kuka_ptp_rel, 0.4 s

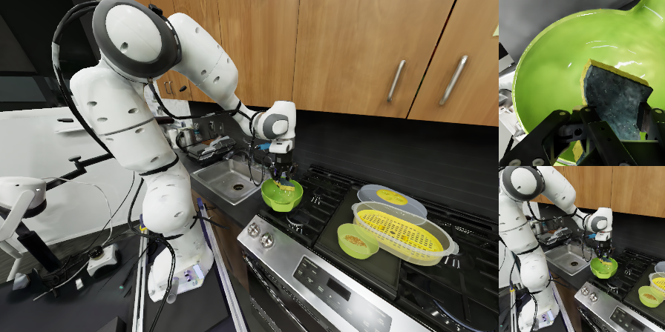R joints -7 -11 14 -144 -3 131 109, 437 34 339, -3 -8 -100, 98 -20 -1, 40. Camera 40 -426 753, 40 79 -47, 88 -47 -4

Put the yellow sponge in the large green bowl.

PTP_REL {A1 -0.33, A2 4.98, A3 0.54, A4 -4.39, A5 -3.99, A6 10.33, A7 -0.06}
GRIP(0.1)
